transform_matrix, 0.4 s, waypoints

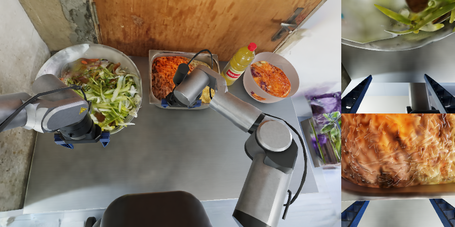R 490 -183 88, 16 -1 -99, -2 -100 0, 101. L 312 161 151, -16 -1 -99, 3 -100 1, 101. Camera 151 -2 886, 35 -17 -92, -6 -99 16
right matrix: 0.986 -0.020 0.164 0.490 -0.020 -1.000 -0.006 -0.183 0.164 0.003 -0.986 0.088; gripper: 0.101
left matrix: 0.987 0.030 -0.157 0.312 0.028 -1.000 -0.013 0.161 -0.158 0.008 -0.987 0.151; gripper: 0.101

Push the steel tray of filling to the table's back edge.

right matrix: 0.982 -0.020 0.186 0.508 -0.020 -1.000 -0.006 -0.184 0.186 0.002 -0.982 0.091
left matrix: 0.988 0.027 -0.154 0.313 0.026 -1.000 -0.010 0.161 -0.155 0.006 -0.988 0.151
